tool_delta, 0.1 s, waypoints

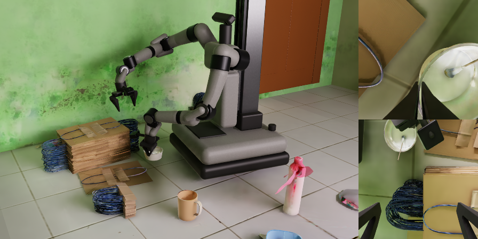R -276 624 1903, 21 97 -7, -82 14 -55, 89. L -159 853 1812, -11 96 25, 41 -19 89, 4. Base. Camera 921, 0 34 94, 100 0 0

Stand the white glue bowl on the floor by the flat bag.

R500501501501500499501 L507504508502500500496
